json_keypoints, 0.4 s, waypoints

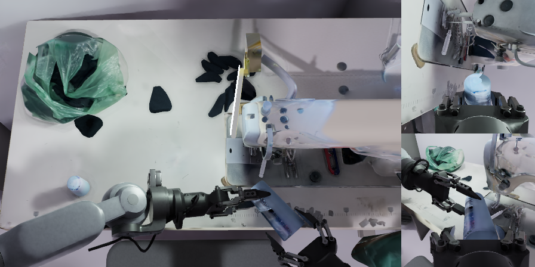R 256 -187 88, 69 53 -50, 61 -79 0, 79. L 308 -146 89, 12 -97 -21, 14 -20 97, 49. Camera 110 -16 1091, 32 0 -95, -1 -100 0
{"right": {"points": [173.2, -250.0, 148.0, 225.8, -147.4, 88.4, 286.1, -226.1, 88.4]}, "left": {"points": [293.7, -29.9, 114.3, 312.8, -153.1, 122.5, 303.0, -139.5, 55.1]}}

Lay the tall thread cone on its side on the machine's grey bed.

{"right": {"points": [174.6, -249.1, 146.7, 246.3, -171.3, 87.2, 268.5, -200.3, 87.2]}, "left": {"points": [291.4, -30.5, 114.3, 307.4, -149.7, 102.5, 303.6, -144.2, 75.2]}}
